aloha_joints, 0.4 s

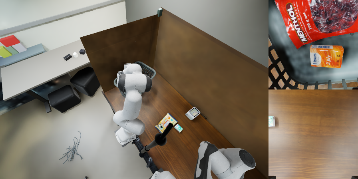R joints 1 -38 0 -158 -1 120 45, 333 -246 348, 1 -1 -100, 2 -100 1, 78. L joints 28 20 29 -127 -18 118 23, 265 618 161, -12 -42 -90, 99 0 -14, 78. Camera -80 52 1201, 29 43 -85, 83 -56 0
[0.495, 0.345, 0.502, -2.216, -0.318, 2.056, 0.407, 1.00, 0.019, -0.664, -0.004, -2.760, -0.013, 2.102, 0.786, 1.00]

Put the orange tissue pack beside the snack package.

[0.517, 0.396, 0.476, -2.197, -0.373, 2.094, 0.458, 1.00, 0.019, -0.664, -0.004, -2.760, -0.013, 2.102, 0.786, 1.00]
